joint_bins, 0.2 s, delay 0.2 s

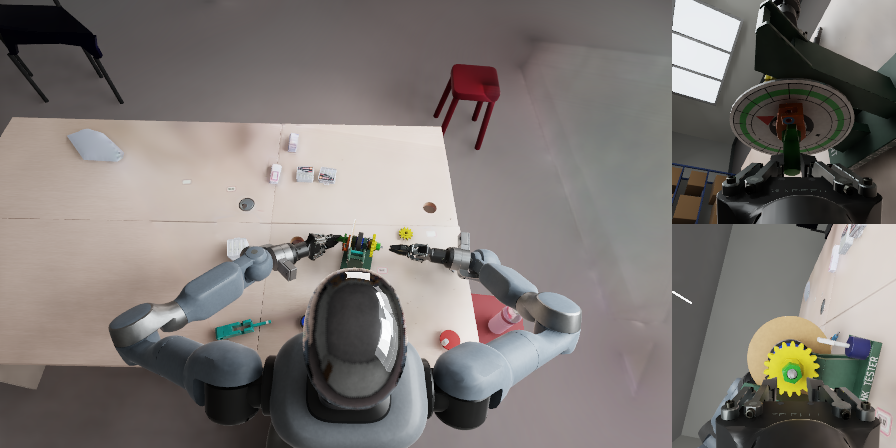R joints -9 36 -59 62 107 -35 -70, 481 -162 118, 17 99 -1, 19 -5 -98, 32. L joints 23 -36 36 -99 19 -14 6, 514 17 116, 49 -81 -31, -42 10 -90, 18. Camera -116 27 1247, 52 0 -85, 2 -100 1

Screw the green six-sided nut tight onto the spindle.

127 127 129 130 129 129 130 77 136 123 130 138 157 128 94 0
